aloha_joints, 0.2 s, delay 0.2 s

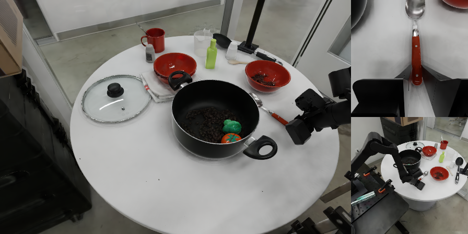R joints -31 144 62 19 -17 -28, 404 -180 14, 54 3 -84, 4 -100 -1, 13. Camera 289 348 519, 53 -37 -76, -57 -82 0
[-0.535, 2.506, 1.090, 0.337, -0.301, -0.492, 0.15]

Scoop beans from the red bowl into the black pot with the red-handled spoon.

[-0.526, 2.448, 1.066, 0.304, -0.296, -0.489, 0.00]
